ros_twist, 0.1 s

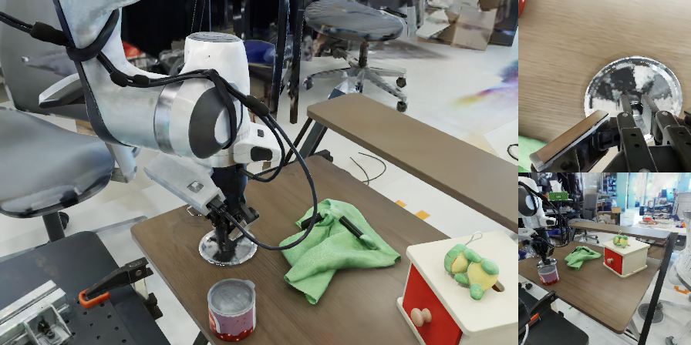R 499 154 17, 1 0 -100, -22 97 0, 17. Camera 205 -400 553, 46 71 -54, 84 -54 0

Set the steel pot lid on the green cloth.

twist: {linear: {x: -0.001, y: 0.000, z: 0.017}, angular: {x: 0.00, y: 0.00, z: 0.00}}
gripper: {position: 0.040}
